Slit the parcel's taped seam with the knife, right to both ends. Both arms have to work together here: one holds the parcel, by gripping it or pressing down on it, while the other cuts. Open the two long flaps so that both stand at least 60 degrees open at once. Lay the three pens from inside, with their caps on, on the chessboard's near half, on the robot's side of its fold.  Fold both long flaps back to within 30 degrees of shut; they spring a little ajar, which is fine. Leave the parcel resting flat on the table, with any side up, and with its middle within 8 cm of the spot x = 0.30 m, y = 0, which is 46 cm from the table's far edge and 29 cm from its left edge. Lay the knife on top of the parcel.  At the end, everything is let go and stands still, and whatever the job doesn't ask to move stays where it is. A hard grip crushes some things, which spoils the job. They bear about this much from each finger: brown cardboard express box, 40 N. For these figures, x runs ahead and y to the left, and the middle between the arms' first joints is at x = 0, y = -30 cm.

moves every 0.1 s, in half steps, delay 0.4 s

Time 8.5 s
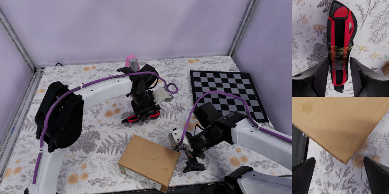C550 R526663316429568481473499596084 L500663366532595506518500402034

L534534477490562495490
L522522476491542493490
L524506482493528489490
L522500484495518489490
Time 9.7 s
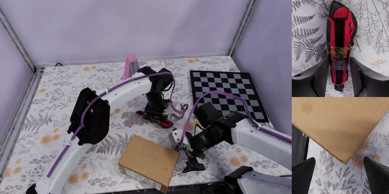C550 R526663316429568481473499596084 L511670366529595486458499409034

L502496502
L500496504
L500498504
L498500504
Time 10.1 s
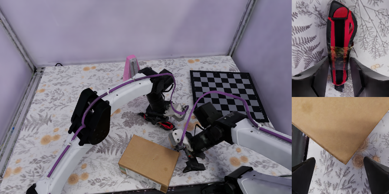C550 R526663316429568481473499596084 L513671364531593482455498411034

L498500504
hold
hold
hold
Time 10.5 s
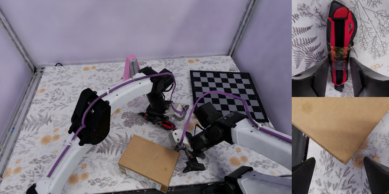C550 R526663316429568481473499596084 L513670364531593482455498411034

hold
L498500502500498502526
L498500502500498502526
L498500502500498502525
hold
L496506498
L498504500
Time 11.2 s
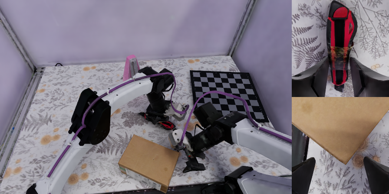C550 R526663316429568481473499596084 L514670365532593482455498411057

L498504500
L498486500
L498466500
L490426495502492500500
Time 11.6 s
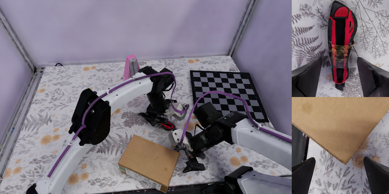C550 R526663316429568481473499596084 L514670365531593482455498411059

L479398488502486498500
L453400467500468498500
L434392454503452494500
L413386440505432490500
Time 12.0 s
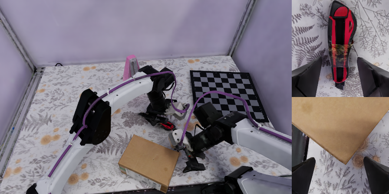C550 R526663316429568481473499596084 L514667365532593482455499411059

L410384447512418483500
L412402454516406481500
L410424453514400481500
L419440442512398483491
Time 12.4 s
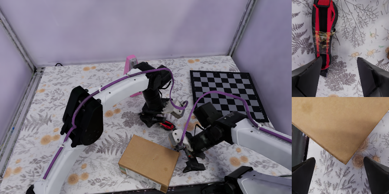C550 R526663316429568481473499596084 L504658355530594481470491405059

L426450431512398483491
L438458416514396483481
L447466405514396483487
L464476388514398483475
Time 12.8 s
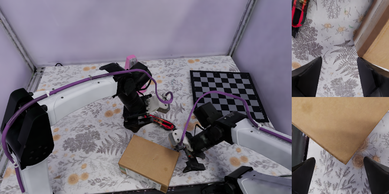C550 R526663316429568481473499596084 L489646343538593500511495401057

L471486383514396483483
L475506385513396485475
L474520389511396487485
L483552428509414491489
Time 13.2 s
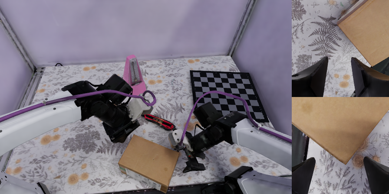C550 R526663316429568481473499596084 L478640326537590521553498415035

L493578465509430493500
L504594500511450495500
L521596516513466493500
L533578517513480489500
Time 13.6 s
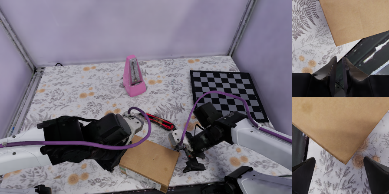C550 R526663316429568481473499596084 L477641304531588536579497439007

L537560515511488487500
L529532517511492487500
L521514516511494487500
L511506515511494491500
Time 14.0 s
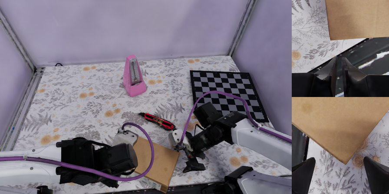C550 R526663316429568481473499596084 L476656302520589540589501454007

L503506512511494495500
L499506512510496497500
L497508512510496497500
L497506510508498499500
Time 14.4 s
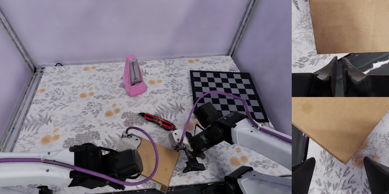C550 R526663316429568481473499596084 L480659303523588541590497456007

L499502508506498499500
L504496504
L502496502
hold
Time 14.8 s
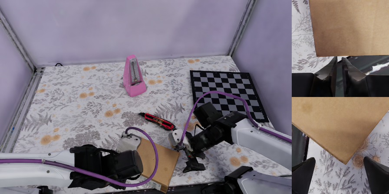C550 R526663316429568481473499596084 L479661304523587544590498457007

hold
hold
R490500497 L502500504
R480502494 L505502509500498500500
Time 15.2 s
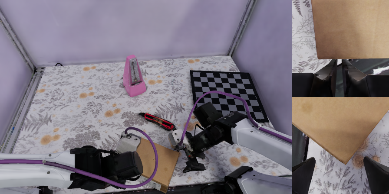C550 R526663316429568481473499596084 L480660305523586546591498458007

R463504491500498500500 L510504519500496500500
R449506489 L518506526
R438508500502514500500 L497508550500508502500
R431510512502528500500 L478504568500520502500
R425510527500546500500 L456500584500538500500
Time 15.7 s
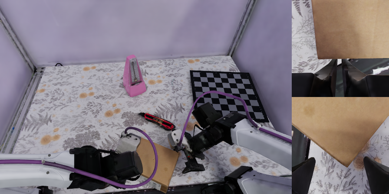C550 R524662315429568479472500596084 L480660305524585546591497458007

R419506533500556504500 L446498589500554498500
R412502542500564504500 L447494590500566496500
R409500548501568506500 L452494588502576498500
R405498553503572506500 L458496584502582498500
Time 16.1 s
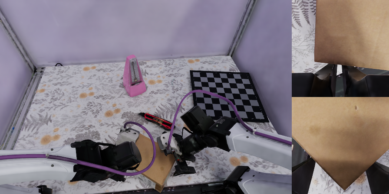C550 R515663313430569483475499597084 L476662314522586546591499458007

R400488559505572511500 L460498583502586498500
R390476564509574515500 L464498583500586496500
R383464571512574517500 L472492590503586494500
R379462573512574519500 L477480596505586490500
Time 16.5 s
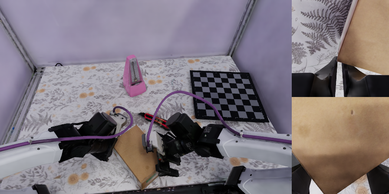C550 R505666315431572498499502600084 L463661329530586541581500442007

R381462571512574519500 L477478594505586488500
R381464571512574519500 L478482588503584488500
R383464569512574517500 L476484582501582488500
R385466568510572517500 L477486576499580488500
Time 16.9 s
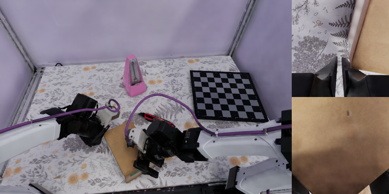C550 R491668320435574517526500597084 L452663342537588529561500421007

R391468566511572515500 L475488572499578488500
R423474555509560513500 L488490547497564486500
R452482544509548509500 L498492522495550486500
R485486529507532507500 L510490497493534485500
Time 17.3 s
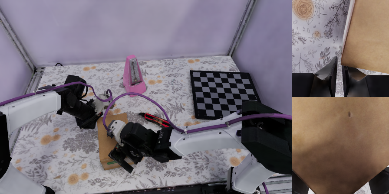C550 R474666328442572537552499585084 L445662358543589516534501406007

R498488522508522505500 L517488492493524485500
R509488509508516505500 L503490494496514484500
R516488497508514503500 L490492497496510484500
R521488492510512503500 L484492499496506484500
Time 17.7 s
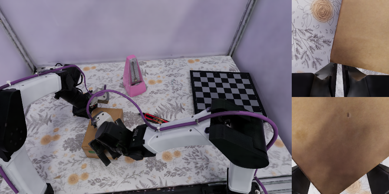C550 R464665333448570549568500573084 L441662365545589506511501401007

R523490488508510503500 L486492499495506486500
R522486496508508505500 L500492498495506486500
R514476505507510507500 L510492499496506484500
R507472511509510509500 L514492501497506484500
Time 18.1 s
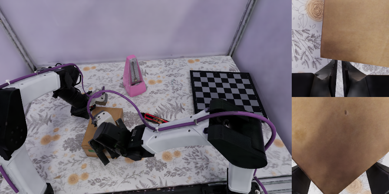C550 R465665332450570550571499571084 L438662365545589504508501400007

R505472511509510509500 L514492503497504484500
R505474511509508507500 L514492503497504484500
R505474509509508507500 L514492503496504484500
R503476508507506507500 L514492503497504486500
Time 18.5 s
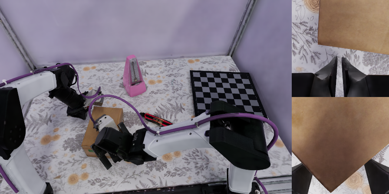C550 R467667330451571550571499571084 L436662364545589503507500400007

R500484504505504507500 L512494501497502490500
R498494504 L512496497499502492500
L508496497
R494502499 L504498498
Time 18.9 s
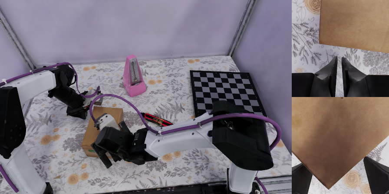C550 R467665331452570553572498569084 L437662365548588502506500400007

R494500499
R496502500
hold
R500504498
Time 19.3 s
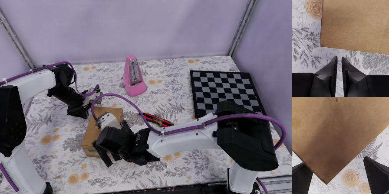C550 R468663332451568555573498568084 L438661364552586501505498400007

R500504498
R502506498
R502506498
R500504498
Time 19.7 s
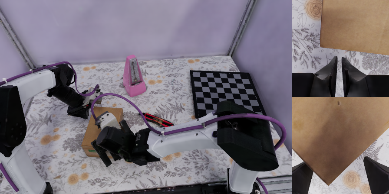C550 R467663332450567555573498568084 L438661364552585501505498400007

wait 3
R520496484 L500484500500502502500
R537488469 L504466500500506502500
R575474445500500502500 L508434499500512502514
R601448429503500506500 L514406497500518502514
R612444482505494509494 L520396480498522500525
R610456544509486509494 L526400462496524500515
R598482608510480505491 L537432429492520497530
R584498636510470501494 L544454412493516493521
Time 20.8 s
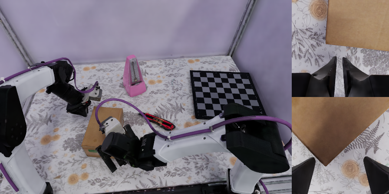C550 R474663326450568553572498570084 L438656366552585501503499400014

R560496632512458503491 L547472400495512489534
R545488625513448509494 L550488396493508485521
R539484620515442511491 L544500412491504485524
R537486618515440511494 L540504433493502485511
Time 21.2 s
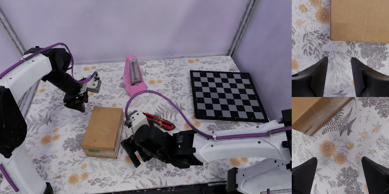C550 R492657332446565554571501570076 L441643364552586498495500400046

R525492597513442509493 L530502463497500490507
R509480581515446511500 L522502478497498492500
R488468545515456511500 L517500488499498494500
R478468518513466511500 L515500487497498494500
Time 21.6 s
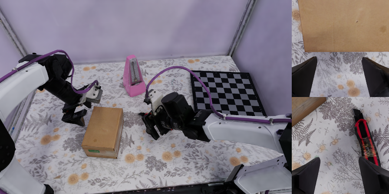C550 R507659357439563548562501578064 L447641349555583494490499400082

R478476502509476507500 L513500485496500496500
R484484503506484505500 L513500485496500496500
R487484505506488505500 L511500487
R489486507506490505500 L507500491
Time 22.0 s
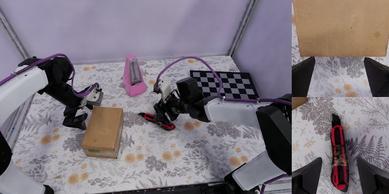C550 R510658367430560540549500587061 L448641349556582495491500400083

R491488507504492504500 L502500496
R493492505
R498496504
hold
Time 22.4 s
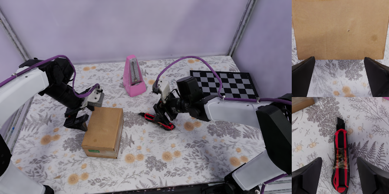C550 R509657366427558537544499590061 L449641347558581494491499400083

hold
R504502502
hold
hold
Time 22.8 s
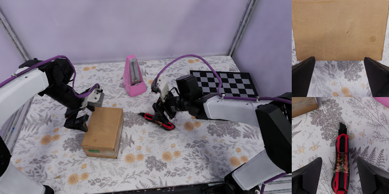C550 R507656366425556535541498591061 L449641347558581494491499400083

hold
R502516500 L500512500
R502532502 L500524500
R504556504500504500500 L500538500
R506576503 L502544502
R508580499 L499540506
